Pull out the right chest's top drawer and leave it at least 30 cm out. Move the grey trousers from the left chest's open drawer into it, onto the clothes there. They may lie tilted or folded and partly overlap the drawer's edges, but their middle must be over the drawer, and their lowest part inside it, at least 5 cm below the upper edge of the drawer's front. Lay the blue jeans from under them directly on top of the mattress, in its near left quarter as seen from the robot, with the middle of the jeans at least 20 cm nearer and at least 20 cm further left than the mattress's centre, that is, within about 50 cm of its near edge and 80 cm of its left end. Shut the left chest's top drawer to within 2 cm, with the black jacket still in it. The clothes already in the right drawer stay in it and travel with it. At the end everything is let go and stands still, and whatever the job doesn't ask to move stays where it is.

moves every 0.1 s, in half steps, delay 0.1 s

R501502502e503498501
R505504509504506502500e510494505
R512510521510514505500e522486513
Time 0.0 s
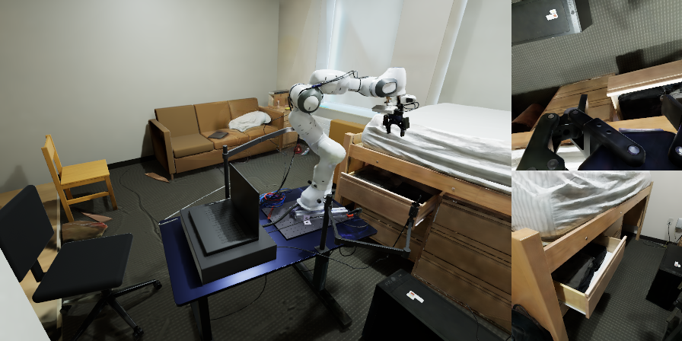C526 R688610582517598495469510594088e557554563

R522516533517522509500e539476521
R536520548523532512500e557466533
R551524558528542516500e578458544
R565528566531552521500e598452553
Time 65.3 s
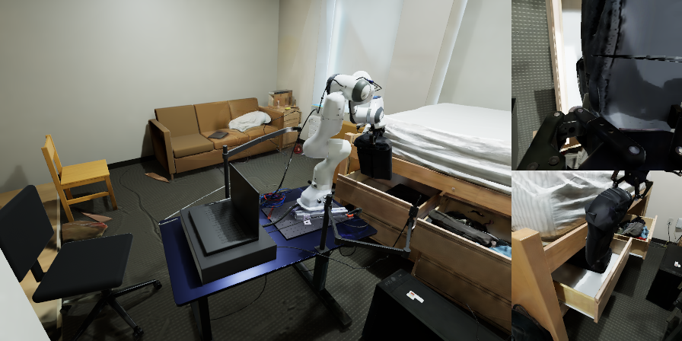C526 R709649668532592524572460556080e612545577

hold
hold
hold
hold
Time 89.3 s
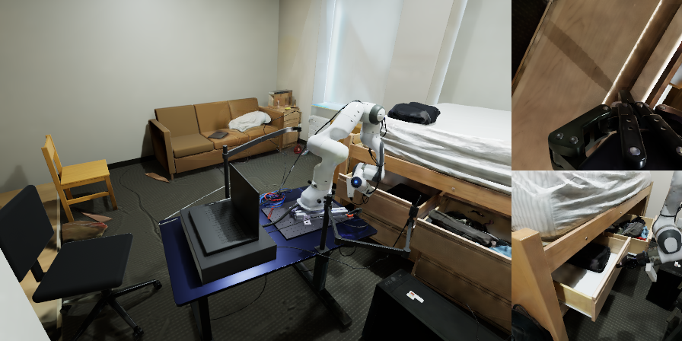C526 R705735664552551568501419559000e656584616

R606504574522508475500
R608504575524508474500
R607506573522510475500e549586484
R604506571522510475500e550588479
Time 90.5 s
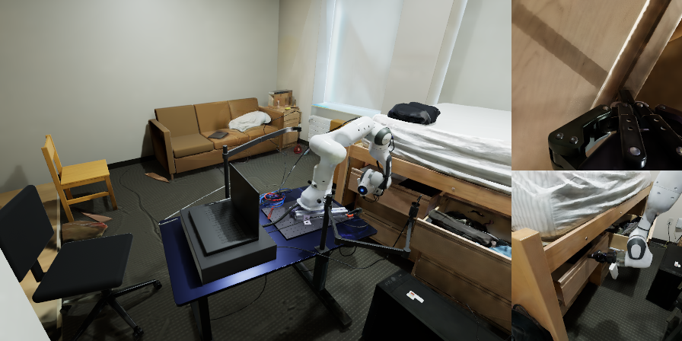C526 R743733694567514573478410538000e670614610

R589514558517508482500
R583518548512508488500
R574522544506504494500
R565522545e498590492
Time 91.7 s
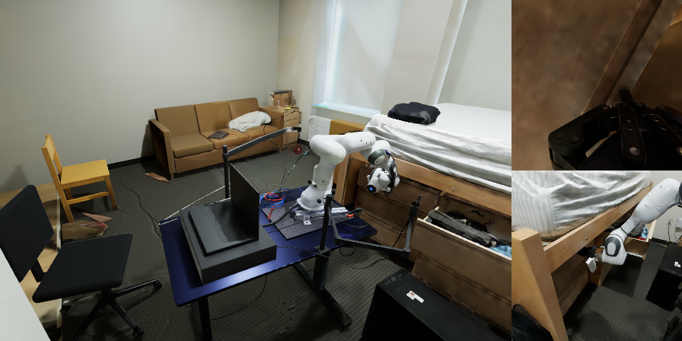C526 R770731712570505572472410534000e669639612

R527520528
R523522519
R514522515
R509520515
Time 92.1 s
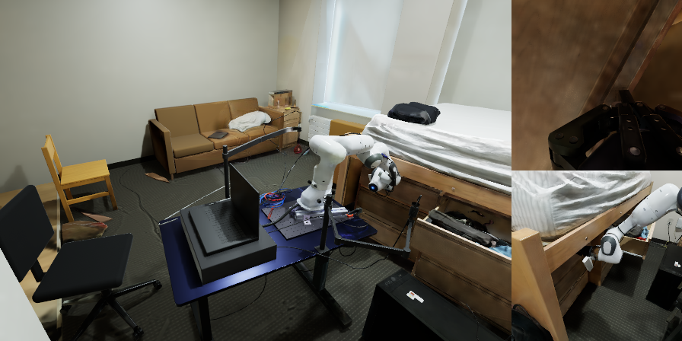C526 R774730715570505571472410534000e667645614

R509518515
R510518517
R510516520
R505516516
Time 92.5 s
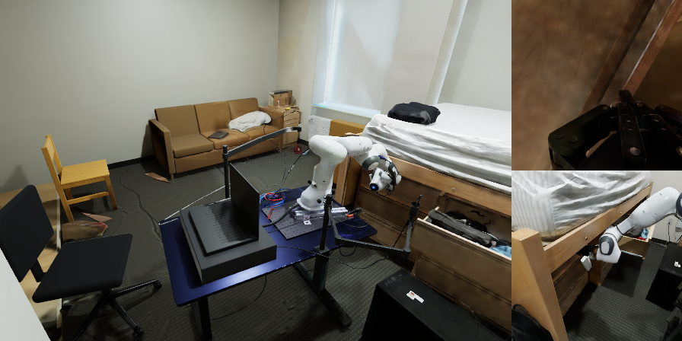C526 R776730716570505571473410534000e664649616

R498518513
R494520509
R493520504
R491518505
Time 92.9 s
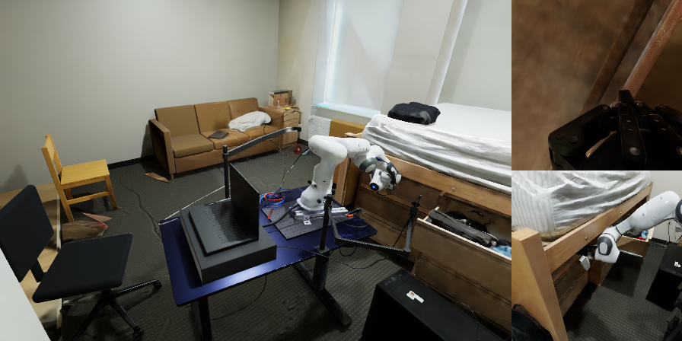C526 R777730717570505571473410533000e662653618

R491516505
R491512505
R496506505
hold
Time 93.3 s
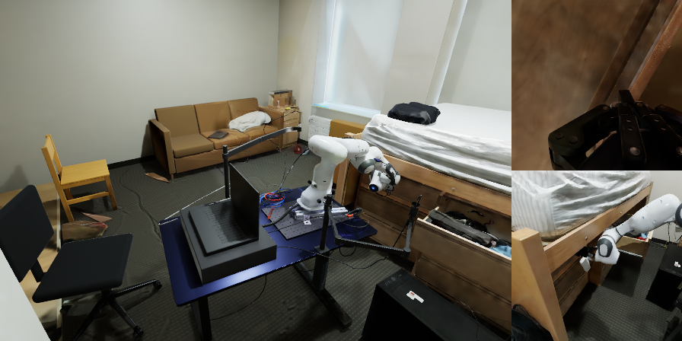C526 R776733718570505572473409532000e660656618

R503498501
R503498498
hold
hold
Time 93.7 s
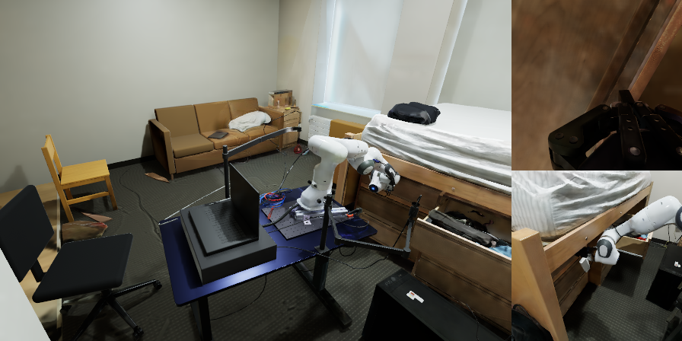C526 R776732718570504572472409532000e659657619

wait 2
R481504484
R461508470
R445510456
R435504446
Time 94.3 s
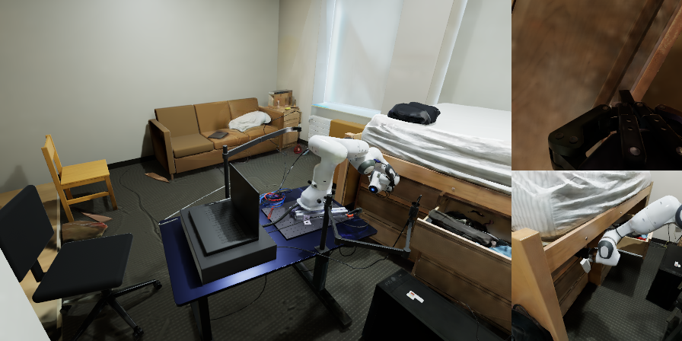C526 R773736716569503572472409531000e662654616

R428494443
R419484444
R412478443
R406474442
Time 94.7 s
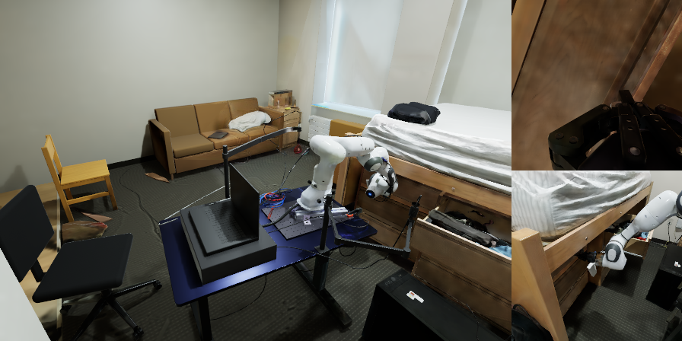C526 R766740708569504572473409531000e668646609

R404472439497502499540
R408470441496502500540e539410425
R426466451497502499540e532424434
R435460458496500500540
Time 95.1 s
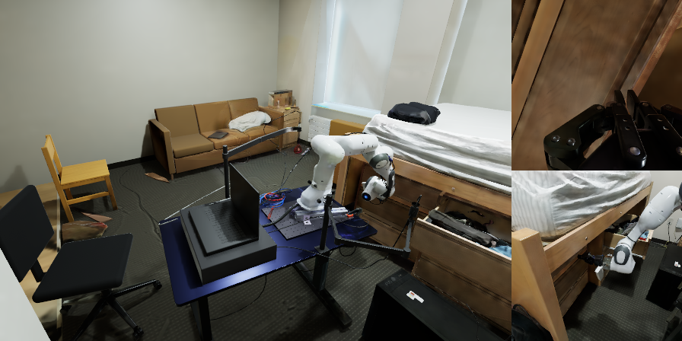C526 R756742701570506572474409532019e673639603

R442458465496498500540
R446456472494498501540
R452456478496498500540
R459456483496498500540e515448458
